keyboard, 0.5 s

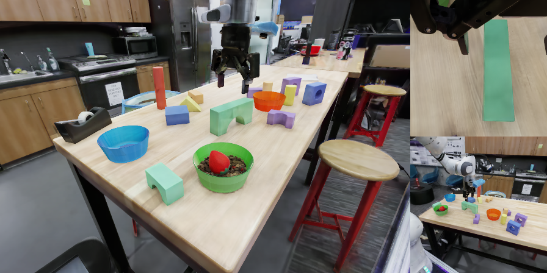R 75 161 562, -2 100 -2, -66 0 75, 89. Camera 276, -1 48 88, 100 2 0

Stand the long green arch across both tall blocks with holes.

> s1 x1
